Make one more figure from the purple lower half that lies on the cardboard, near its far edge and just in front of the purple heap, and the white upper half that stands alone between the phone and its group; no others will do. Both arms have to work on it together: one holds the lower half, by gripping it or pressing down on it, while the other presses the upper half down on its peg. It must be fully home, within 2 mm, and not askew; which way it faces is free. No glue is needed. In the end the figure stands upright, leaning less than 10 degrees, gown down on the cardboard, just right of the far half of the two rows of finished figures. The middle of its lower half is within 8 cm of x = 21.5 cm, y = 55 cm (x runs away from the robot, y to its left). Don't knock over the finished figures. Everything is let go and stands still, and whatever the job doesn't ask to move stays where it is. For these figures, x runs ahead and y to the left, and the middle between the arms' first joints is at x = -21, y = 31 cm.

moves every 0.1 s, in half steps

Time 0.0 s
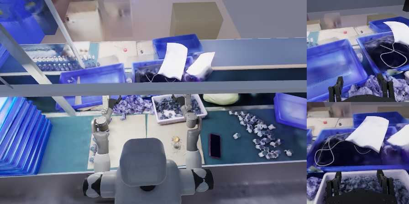C558 R556741421485529595599502516072e568765290 L443740421513525596599497487073e432766291

R510504495500504502474 L502504498501506508470
R521510488500510504474 L502508496501512514470
R530514481499514506485 L501518494502516522481
R536516479499516506500 L501522494502520526500
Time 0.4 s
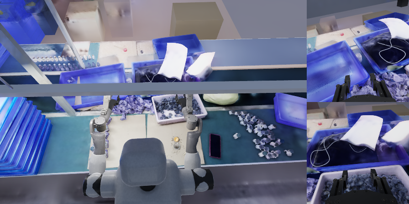C558 R560743419491529595600505508047e566766287 L444741420520525595597509477043e423764289

R542518476499518506500e495506466 L503526494503522528500
R544522474499518508500e497504464 L501526494503522530500
R546522472499518506500 L503528492503522532500
R546522472499520508500 L501526492503522532500
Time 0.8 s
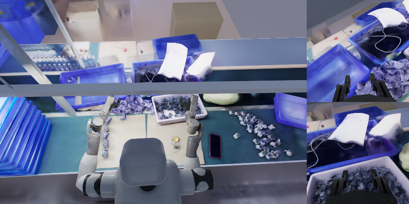C558 R570747414502529596599510494047e563767280 L445745419530527592588530463043e410759287

R546520474499520508500 L503526492503524530500
R548522473499520508500e499500468 L501524492503524530500
R548522471499520508500e507500467 L499524492503522530500
R546522472498520504500 L501522494503522530500
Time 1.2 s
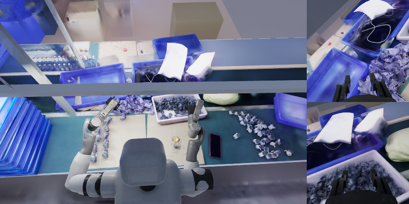C558 R580751408515530594597515480047e561767274 L446749417539532586571549450043e399752286

R544520472499520506500 L503522494503522530500
R544522472499520508500e498498474 L501520494503522530500
R548520471499520508500e510498475 L501520494505522530500
R546522472499518506500 L502520496505524530500
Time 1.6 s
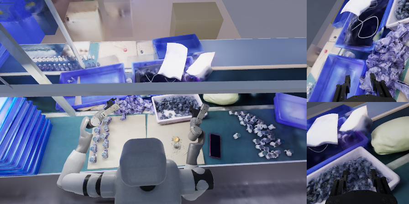C558 R589755403527532591592520466047e560767270 L447753416546538580549564441043e392745287

R546520474499520506500 L501522494503524530500
R546522474499520508500 L499520494503522530500
R546520474501520508500e516498480 L501520494505522530500
R546522472499520508500e528498479 L501518494505522530500
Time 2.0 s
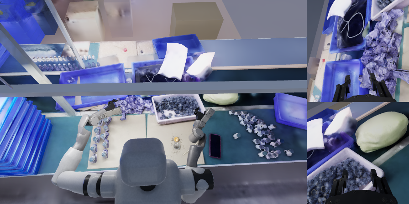C558 R599759397538534586584526452047e558766267 L448758414550547573524574437043e388739290

R544524472496518504500 L501520494503522530500
R546522474499518506500 L502518496505524530500
R546524474499520508500 L502518496505524530500
R546524472499520508500e519498490 L501518494503522530500
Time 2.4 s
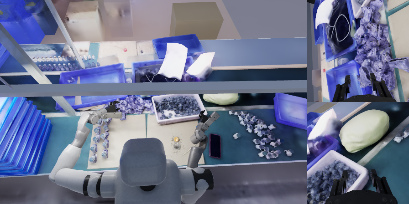C558 R608763392548537580575529441047e558766265 L448762412550556566495578438043e387735293

R544522472499520508500e531498487 L501516494503522528500
R546522474497518506500 L502516496505522528500
R544522474499518508500 L500518496505522530500
R548522473499520508500e518498496 L501518494505524530500
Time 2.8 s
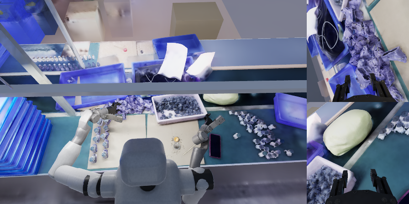C558 R618767386557540572564533431047e560766264 L449766411548564559468576443043e386733297

R546522474499520508500e528498495 L501518494505522530500
R546520474498520504500 L501518494505522528500
R546522474499520506500 L505518493503524528500
R544522474499520508500e518498502 L504518496503522530500
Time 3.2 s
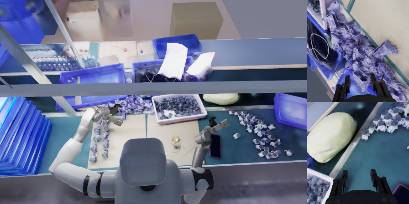C558 R627771380565544562551535422047e563766265 L449770409543573554443568453043e387731300

R546520474499520508500e526498502 L506516495505522528500
R546520474499518506500 L505516493505524528500
R546520474499520508500 L503518494505524530500
R546522472499520508500 L506516495505524528500
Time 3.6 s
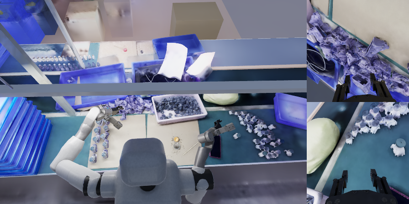C558 R637775374570548552538537415047e565766266 L450774408535579549423555467043e388730304

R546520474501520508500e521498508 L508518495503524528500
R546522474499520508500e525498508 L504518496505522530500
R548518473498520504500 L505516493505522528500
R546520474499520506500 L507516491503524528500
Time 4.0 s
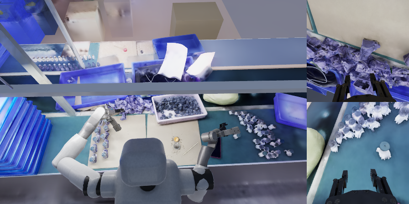C558 R646780369575552541523538410047e568766269 L450778407525585547409537483043e390730307

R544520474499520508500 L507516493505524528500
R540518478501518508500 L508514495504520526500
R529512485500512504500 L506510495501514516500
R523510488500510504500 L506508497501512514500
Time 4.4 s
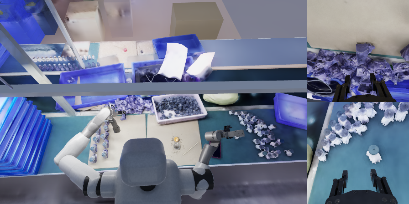C558 R653783365576556533512538408047e568766272 L450781406518587546402522496043e391730310

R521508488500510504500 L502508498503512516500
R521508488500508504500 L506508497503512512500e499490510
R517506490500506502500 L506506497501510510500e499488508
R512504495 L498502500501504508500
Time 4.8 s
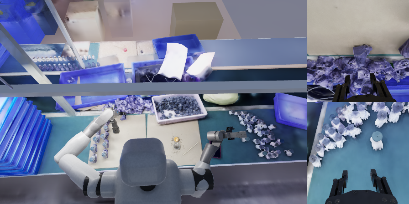C558 R657785363577557529506539408047e568766274 L451782405513588546401513503043e391728312

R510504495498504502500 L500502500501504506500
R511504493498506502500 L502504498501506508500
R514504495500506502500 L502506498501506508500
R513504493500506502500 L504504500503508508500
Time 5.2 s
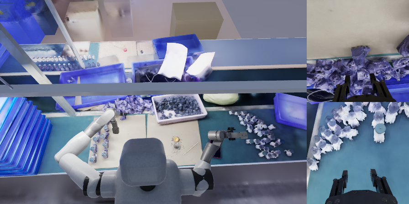C558 R659785361577558526502538408047e569766276 L451783405510588546401508507043e392728312

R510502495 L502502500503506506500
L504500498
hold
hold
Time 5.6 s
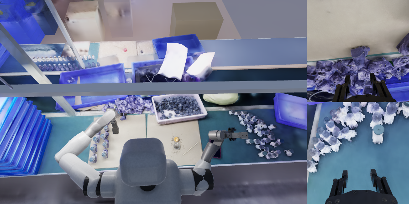C558 R659786361577559525501538407047e569766277 L451783405510588546401506509043e392728312

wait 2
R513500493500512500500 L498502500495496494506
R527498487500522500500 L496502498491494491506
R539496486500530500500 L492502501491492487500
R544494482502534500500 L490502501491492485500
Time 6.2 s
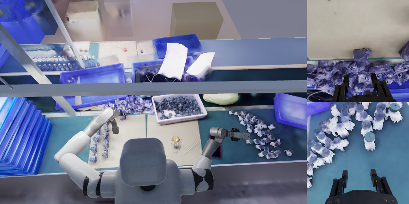C558 R666786357580559511485538409047e570765284 L451784404515590541401515505048e392728312

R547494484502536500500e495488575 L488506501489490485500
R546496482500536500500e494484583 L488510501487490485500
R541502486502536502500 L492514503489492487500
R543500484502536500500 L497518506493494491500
